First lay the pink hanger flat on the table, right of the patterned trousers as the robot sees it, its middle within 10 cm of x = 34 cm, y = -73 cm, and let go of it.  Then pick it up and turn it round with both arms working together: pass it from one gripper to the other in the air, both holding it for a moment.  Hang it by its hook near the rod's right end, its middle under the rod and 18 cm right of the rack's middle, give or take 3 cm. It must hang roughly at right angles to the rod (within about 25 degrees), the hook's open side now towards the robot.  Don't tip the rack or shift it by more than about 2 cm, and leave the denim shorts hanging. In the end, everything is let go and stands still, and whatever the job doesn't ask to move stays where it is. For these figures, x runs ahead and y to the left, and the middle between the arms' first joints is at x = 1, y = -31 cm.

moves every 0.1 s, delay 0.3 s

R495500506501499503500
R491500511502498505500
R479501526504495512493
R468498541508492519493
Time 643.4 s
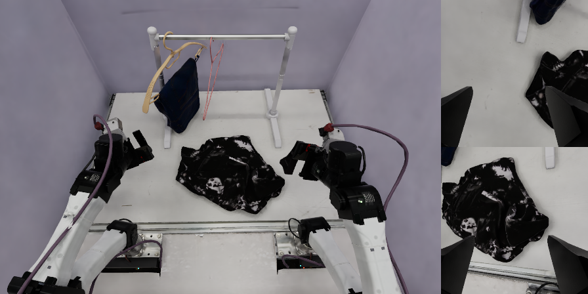C558 R561671340476553582594533506093 L428678356493557582595480523093

R458494553512489525489
R452487560515488528493
R449479563518488530490
R448472564521488532494
R446468562523487533490
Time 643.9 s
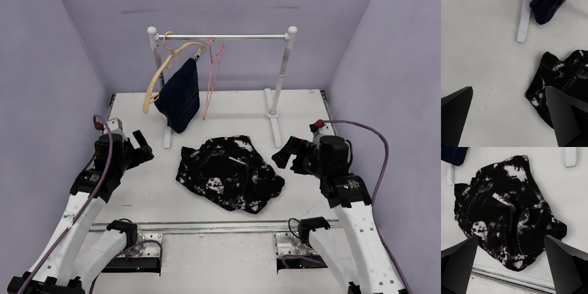C558 R555678348467552579589544509085 L428678356493557582595480523093

R445465560524486533493
R445460559525486533489
R446458558525486534494
R448457555526487534490
R449454552527487534494
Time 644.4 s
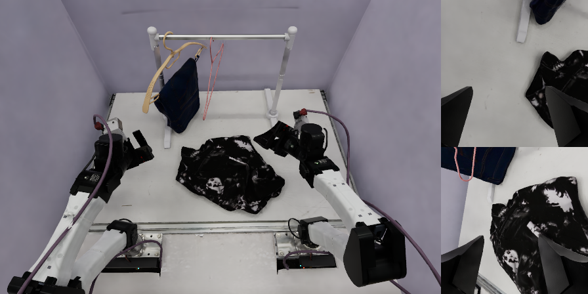C558 R536685373444531577567572520068 L428678356493557582595480522093

R450447551528487534490
R452438549530488534494
R463437535528490528494
R473443521524491523500
R484451505518494515500
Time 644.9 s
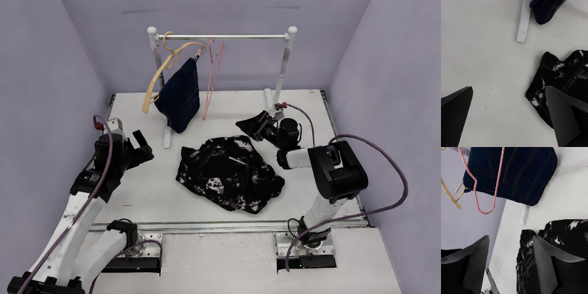C558 R520691393432507573540587529056 L428678356493557582595480522093

R490458499515495510500
R493469495511497506500
R493475495509497504500
R493479496508497503500
R493480497507497502500
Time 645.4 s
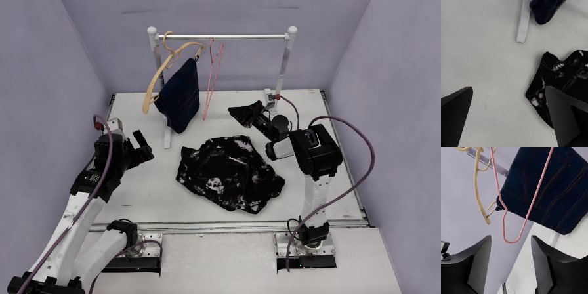C558 R511681404429477567516587546050 L428678356493557582595480522093

R493481497507497502500
R493482498507498502500
R493482498507498502500
R493482498507498502500
R494482498506498502500
R494482498506498502500
R494482498506498502500
R494482498506498502500
R494482498506498502500
R494483498506498502500
R496487498505498501500
R498492498503499501500
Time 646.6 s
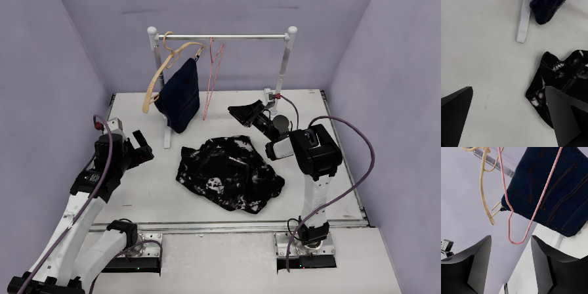C558 R510679404429475566514586548050 L428678356493557582595480522093

R500496499
R500497499
R500497500
R500498500
R500498500
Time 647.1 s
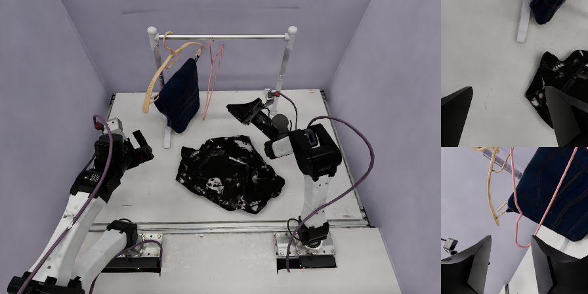C558 R509676404428471564512585552050 L428678356493557582595480522093

R500498500
R500498500
R496497504502500500500
R492496508
R482494520503500500500
R474496529503500499500
R467500538502500498500
R464503543500502497500
R469506541498503497500
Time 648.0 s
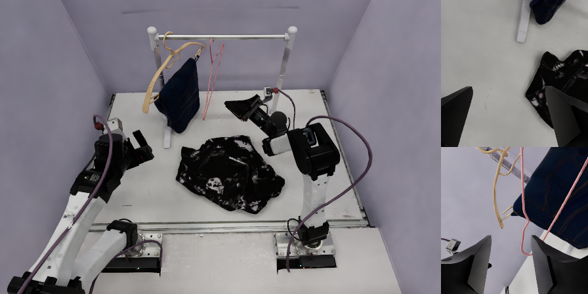C558 R506671406428466560509582557050 L428678356493557582595480522093

R474508537496504496500
R480509530495505496500
R483510528494505496500
R487511523494504497500
R490513519494504497500
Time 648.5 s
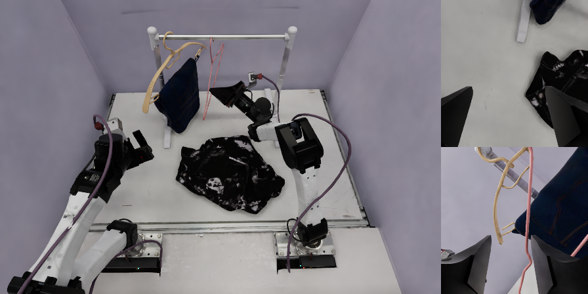C558 R492666417426462556507578563050 L428678356493557582595480522093

R495516514494504497500
R498516512495504497500
R500515510496504497500
R500513509497503497500
R500513508497503498500
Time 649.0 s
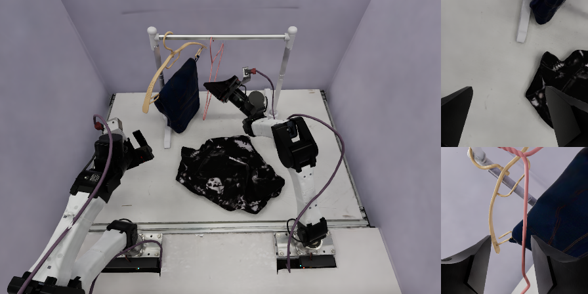C558 R487665422427463557508579561050 L428678356493557582595480522093

R500512508497503498500
R500512508497503498500
R500511507497503498500
R500511507497503498500
R500511507497503498500
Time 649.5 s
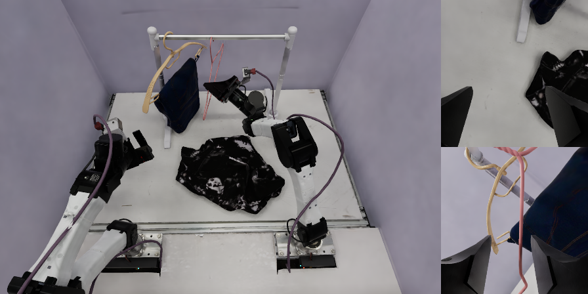C558 R487665422427464558509579561050 L428678356493557582595480522093

R500511507497503498500
R500511507497503498500
R500510507497503498500
R500509505498502498500
R500505503
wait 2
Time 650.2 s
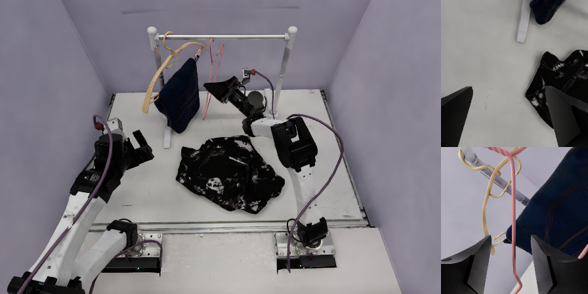C558 R487667424428466560511580559050 L428678356493557582595480522093

hold
R500499500500500500460
R500499500500500500460
R500499500500500500461
R500499500500500500488
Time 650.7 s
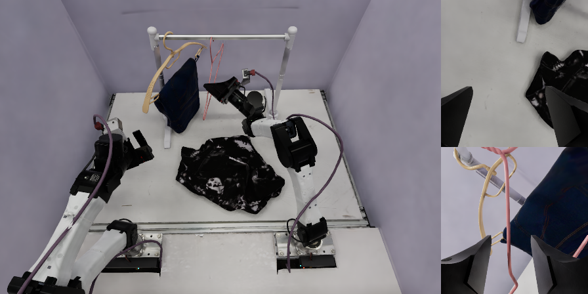C558 R487668424428467561512580558045 L428678356493557582595480522093

R500499500500500500495
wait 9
R500498500
R500496500
R500487500
R501478499
R501467497
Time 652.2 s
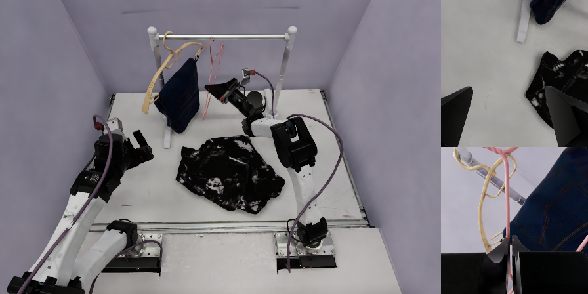C558 R487668424428467561512580558004 L428678356493557582595480522093

R501456493
R500448488
R500441484503500502497
R500443483505500503497
R501448484506500503497
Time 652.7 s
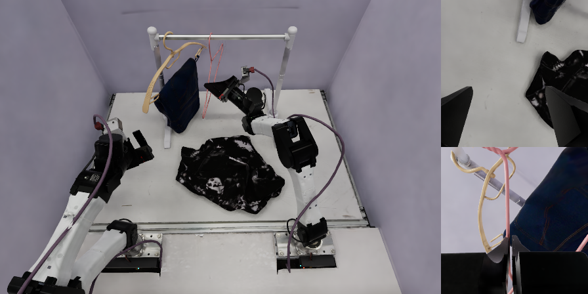C558 R487666425427471562514582555004 L428678356493557582595480522093

R503459488506500503497
R504467491505500502497
R505470492506500502497
R505469492506500503497
R505467491507500503497
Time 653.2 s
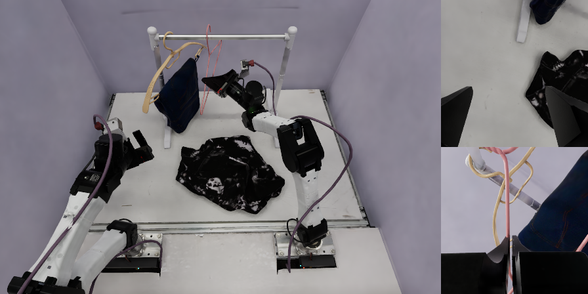C558 R485658422427472562514583554004 L428678356493557582595480522093

R505466491507500503497
R505466491507500503497
R505466491507500503497
R505465491508500503497
R505465491508500503497
R505465491508500504497
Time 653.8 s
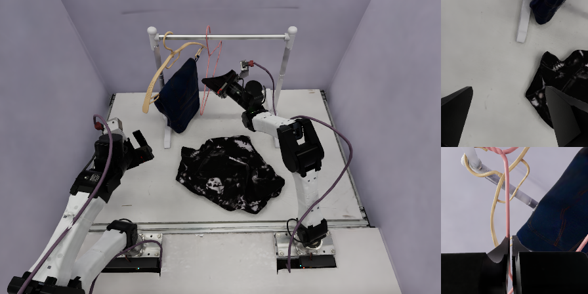C558 R485659423427473563514584553004 L428678356493557582595480522093

R505465491508500503497
R505465491508500503497
R505465491508500504497
R505465491508500504497
R505465491508500503497
R505465491508500503497
R505465490508500504497
R505464490508500504497
R505465491508500503497
R505464490508500503497
R505464490508500504497
R505465490508500504497
R505464490508500504497
R505464490508500504497
R505462490508500504497
R505460490508500503497
R505457490508500503497
R505454490509500503497
R505452490509500504497
R505453489509500504497
R505457489508500503497
R505461489508500503497
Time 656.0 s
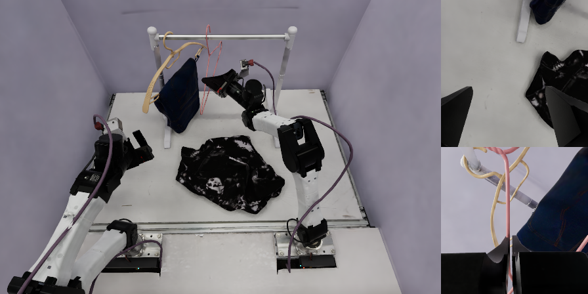C558 R485658423427474563515584552004 L428678356493557582595480522093

R505463490508500503497
R505463490508500503497
R505463490508500503497
R505464490508500503497
R505464490508499503497
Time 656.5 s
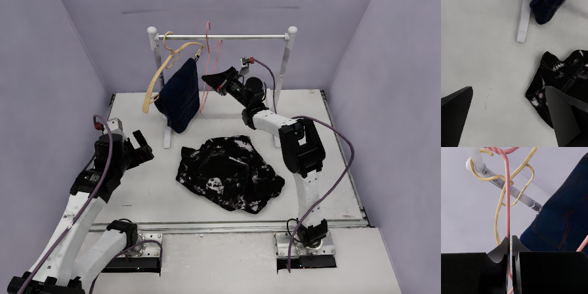C558 R485656423427474563515584552004 L428678356493557582595480522093

R505463489508500503497
R505463489508500503497
R505464489508500503497
R505464489508500504497
R505464489509500504497
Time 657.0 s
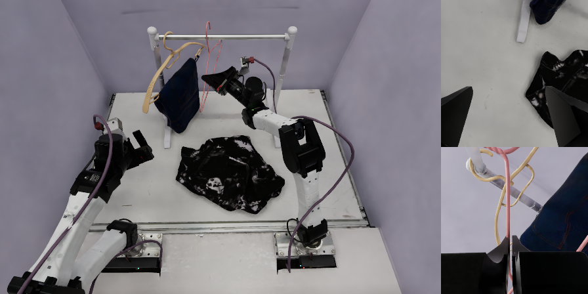C558 R485656423427474563515584552004 L428678356493557582595480522093

R505464489509500504497
R505464489509499503497
R505464489509499503497
R505464489509499504497
R505464489509499504497
R505464489509499503497
R505464489509499503497
R505464489509499504497
R505464489509499504497
R505465489508499503497
R505464489509499503497
R505465489508499503497
R505465489508499503497
R505462486508499503497
R505460484508499503497
R506458471509499503497
R506457459509499504497
R506463446508500503497
R506468440508500503497
R510474438508500502497
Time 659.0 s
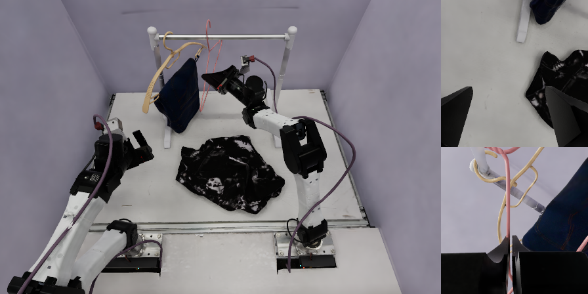C558 R486653421427474563515584552004 L428678356493557582595480522093

R514478438508501501497
R525488439507501496497
R532496439507500492497
R540504438506500488497
R544514439504499484497
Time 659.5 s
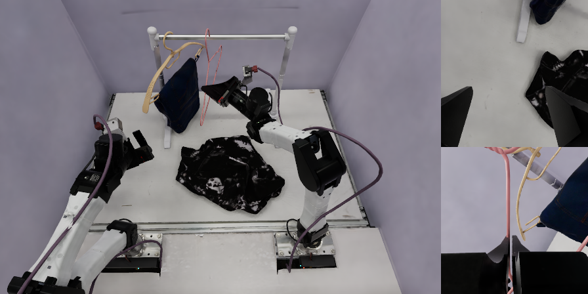C558 R487650401425475562515584552004 L428678356493557582595480522093

R544524442502498481497
R544530446500498479497
R542537446498497478497
R542544444496496477497
R547550450495496475497
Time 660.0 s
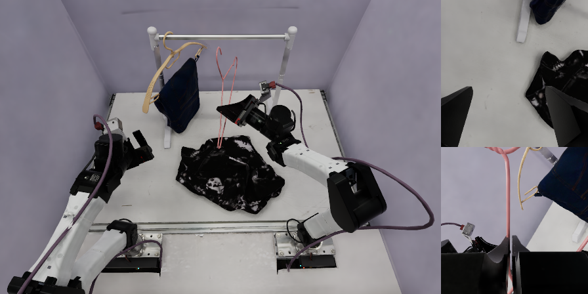C558 R502652379423485562528579554004 L428678356493557582595480522093

R552554458494495474497
R557558470492495472497
R560563477490494471497
R561564479489493470497
R560556479490491472497
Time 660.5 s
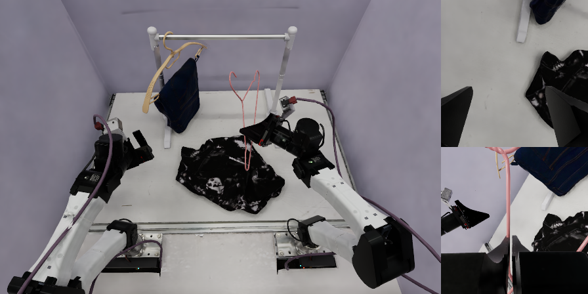C558 R521660364423505564549569554004 L428678356493557582595480522093

R557544479494489474497
R554542479495488475497
R554544478494488476497
R555543478494488476497
R557541480495488476497
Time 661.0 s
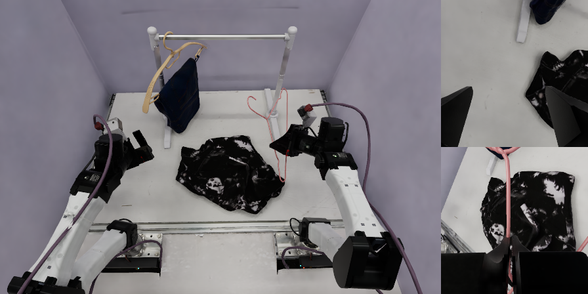C558 R545678362432537564571555544004 L428678356493557582595480522093

R559540482496489475497
R561540484496490474497
R562541486496492474497
R557541489497493476497
R553541492498494479497
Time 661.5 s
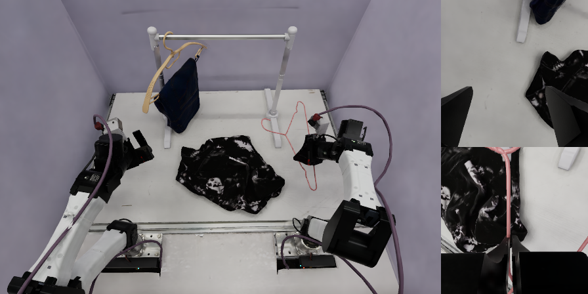C558 R572696358446564554583532545004 L428678356493557582595480522093

R546545494499494483497
R543551496499495485497
R537555495499496488497
R534553497499497489497
R525543499501498492497
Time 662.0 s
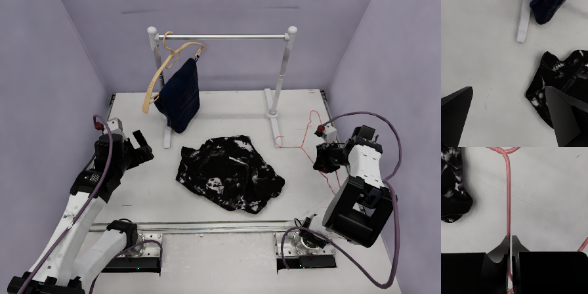C558 R593710356463579548587511549004 L428678356493557582595480522093

R517536501503499494497
R508529500503499497497
R503527499503500499497
R501526498
R499526497
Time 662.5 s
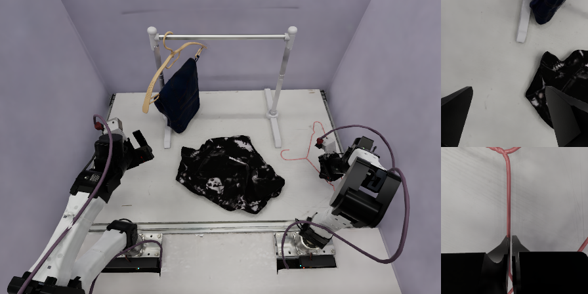C558 R603726355471585545586503551004 L428678356493557582595480522093

R498522496
R498518496
R497513496
R497509495
R496508494
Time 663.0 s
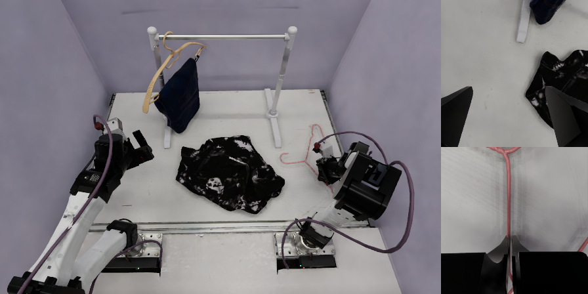C558 R604734356472585546585500552004 L428678356493557582595480522093

R495508493500501503497
R494508492499501503497
R494508491499501504497
R493508491499501504497
R493508491499501504497
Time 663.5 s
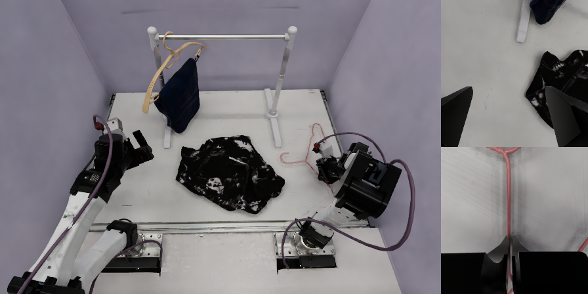C558 R605735357473584547585498552004 L428678356493557582595480522093

R493508491499501504497
R493508491499501504497
R493508491499501504497
R493508491499501504497
R493507492499500504497
R495503496500500503497
R496500500
R496500501
R496500501
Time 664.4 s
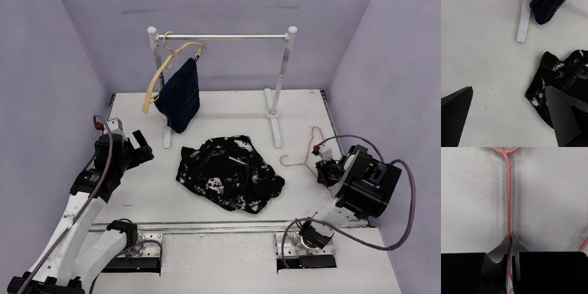C558 R605737354473585546586500551004 L428678356493557582595480522093

R496500501
R496500501
R497500501
R496500501
R497500500
R497500500
R497500500501500502533
R497500500501500502533
R497500500501500502528
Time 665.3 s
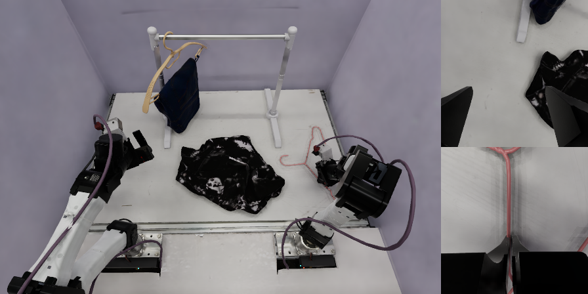C558 R605737355473584546586500551004 L428678356493557582595480522093

R498500499
R498500499
R498500499
R498500499
R498500499
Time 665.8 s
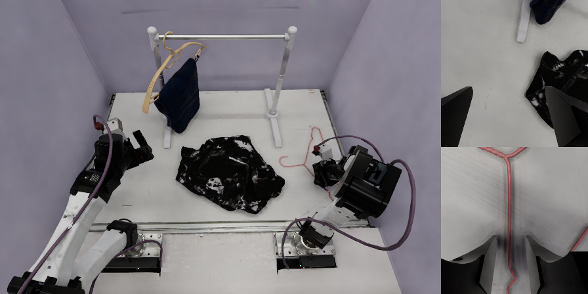C558 R604737355472584547586500551036 L428678356493557582595480522093

R498500499
R498498499
R498496499
R498487499
R498478499
R497469501498505501500
R498462507497511501500
R498465514494523502500
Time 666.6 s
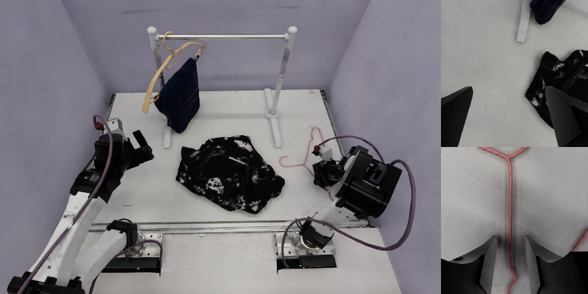C558 R604736354471584546586502551036 L428678356493557582595480522093

R494474516490534504500
R491483515486542505500
R492486515485548505500
R496485518485551504500
R498485519485553504500
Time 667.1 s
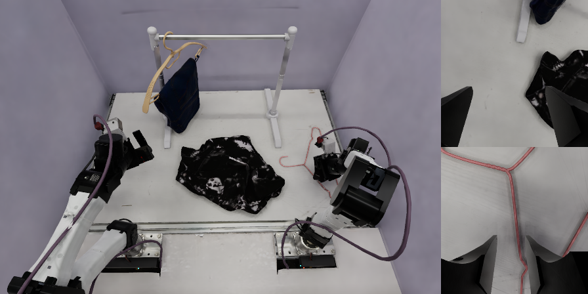C558 R601729356474585546593509535036 L428678356493557582595480522093

R498488519485554504505
R496490517484554504505
R494491516484554504505
R494490516484553504500
R495490515484552503500
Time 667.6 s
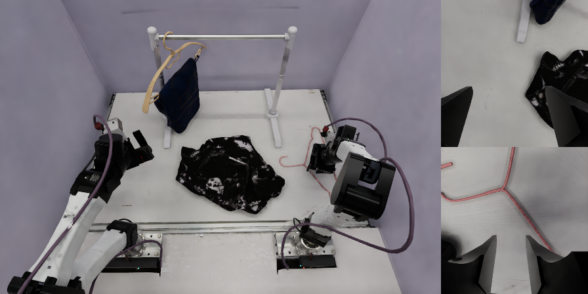C558 R596726361490592539596519481038 L428678356493557582595480522093

R495490514484550502500
R494490513484550502500
R492490512483551502500
R492490512483550502500
R492491511483550502500
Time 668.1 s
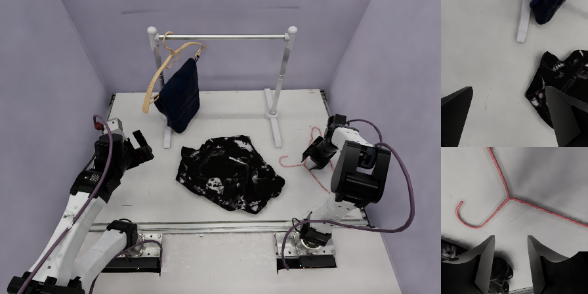C558 R591725367498597523569518430041 L428678356493557582595480522093

R494492507485541501500
R496493503488533499500
R499493500491522497500
R501494499494513496500
R503494500496507495500
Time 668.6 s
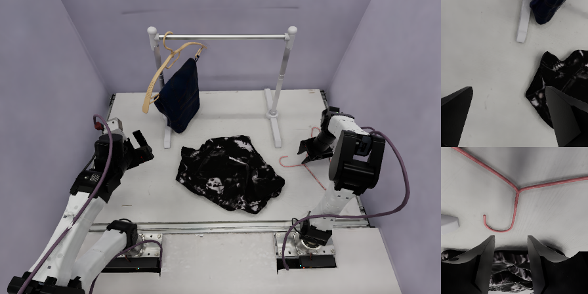C558 R586723372498600507522508403041 L428678356493557582595480522093

R504495501497504495500
R504495501497502495500
R504495501497501495500
R505495501497501494500
R505495501498501494500
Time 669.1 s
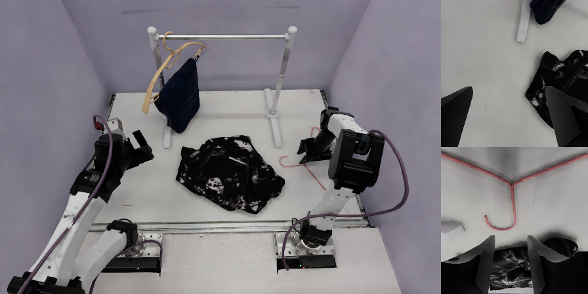C558 R585723372497600503508503400041 L428678356493557582595480522093

R505495501498501494500
R504495501498500494500
R504495501498500494500
R505495501498500494500
R505495501498500494500
